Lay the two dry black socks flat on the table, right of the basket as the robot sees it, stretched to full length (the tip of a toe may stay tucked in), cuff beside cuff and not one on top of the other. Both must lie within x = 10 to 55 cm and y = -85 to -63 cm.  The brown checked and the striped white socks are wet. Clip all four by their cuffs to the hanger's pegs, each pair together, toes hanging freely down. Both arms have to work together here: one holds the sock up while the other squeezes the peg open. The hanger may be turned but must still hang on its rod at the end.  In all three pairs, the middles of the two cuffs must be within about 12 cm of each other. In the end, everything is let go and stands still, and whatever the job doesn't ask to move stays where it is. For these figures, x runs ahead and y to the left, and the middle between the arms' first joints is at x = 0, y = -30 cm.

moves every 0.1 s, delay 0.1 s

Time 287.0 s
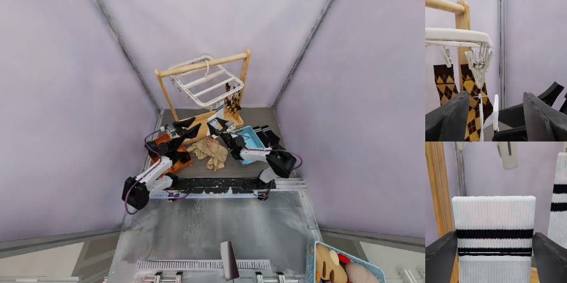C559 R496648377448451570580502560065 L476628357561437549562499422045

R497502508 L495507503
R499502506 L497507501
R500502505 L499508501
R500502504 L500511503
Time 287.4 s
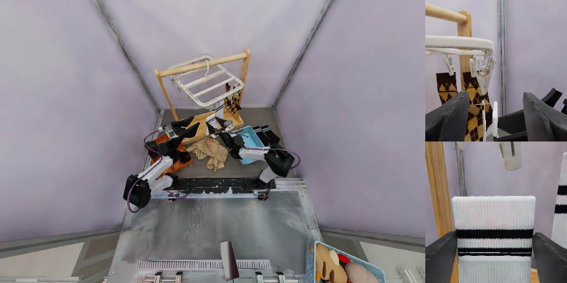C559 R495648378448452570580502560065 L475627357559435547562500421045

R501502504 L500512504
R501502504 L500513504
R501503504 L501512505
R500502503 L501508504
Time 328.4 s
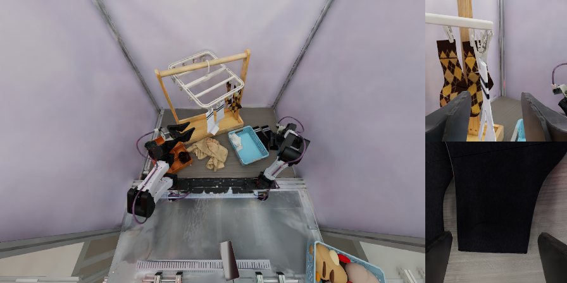C559 R623732374505592540600498492075 L468635355567446552561499421042

R499512498
R498512497
R497512496
R497512496
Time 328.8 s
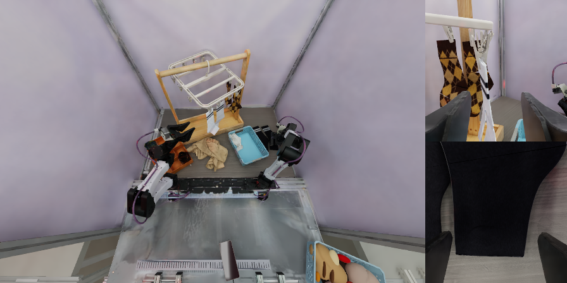C559 R624732374506591541600497492075 L468635355567446552561499421042

R497512496
R497510496
R498506498
hold
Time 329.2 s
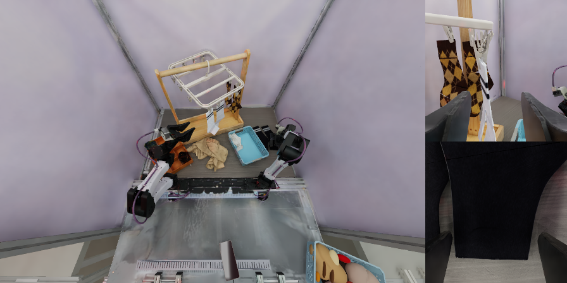C559 R623735373505592539600498492075 L468635355567446552561499421042

hold
hold
hold
hold
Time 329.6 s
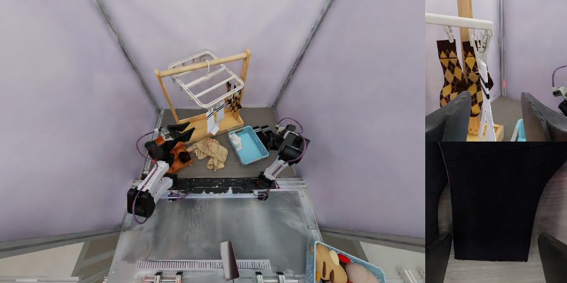C559 R623735373505592540600498492075 L468635355567446552561499421042

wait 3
R496500500
R493500500
R491500500
R491499501
R489498502
R486498502
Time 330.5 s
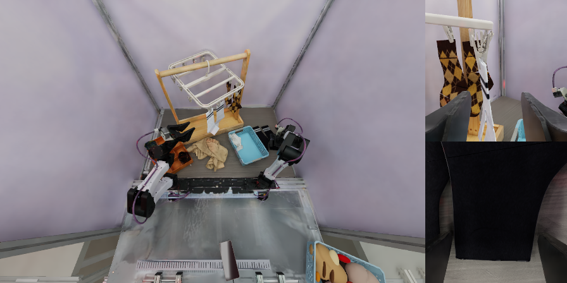C559 R623735373505592540600498492075 L468635355567446552561499421042

R487498502
R489498501
R492498501
R492498501
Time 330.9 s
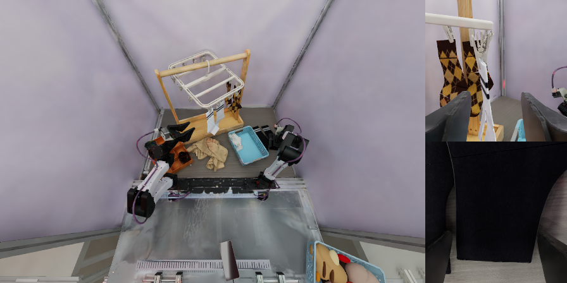C559 R621735373505591540600498492074 L468635355567446552561499421042

R492498500
R493498500
R495498499
R498498499
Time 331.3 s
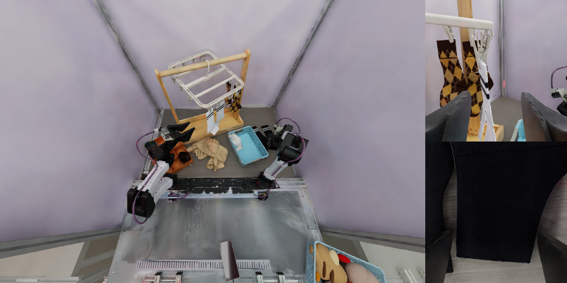C559 R620735374505591540600498492074 L468635355567446552561499421042

R498498499
R499498499
hold
hold
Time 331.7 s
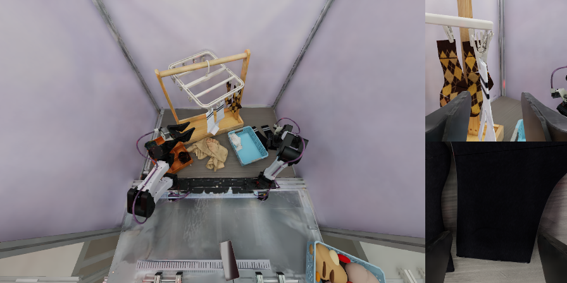C559 R619735374505591540600498492074 L468635355567446552561499421042

hold
hold
hold
hold
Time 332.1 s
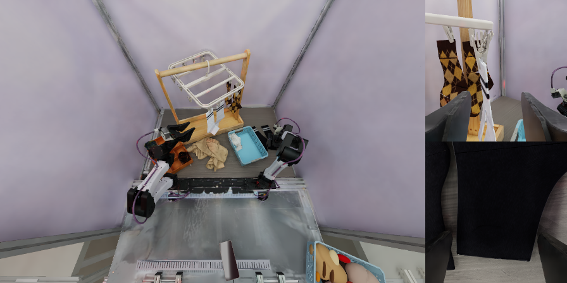C559 R619735373505592540600499492074 L468635355567446552561499421042

hold
R502489501
R503478501
R503475501
R504476505
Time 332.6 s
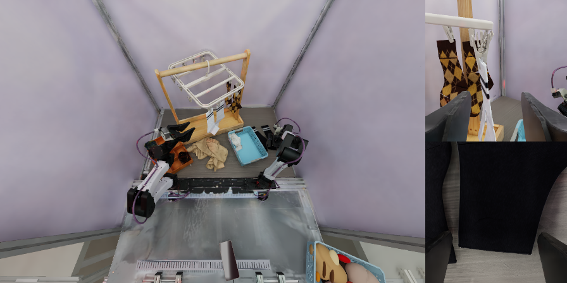C559 R618733372504592538600499492074 L468635355567446552561499421042

R501485496496501499500
R496494484490501500500
R493498475486501500500
R493499472485502500500
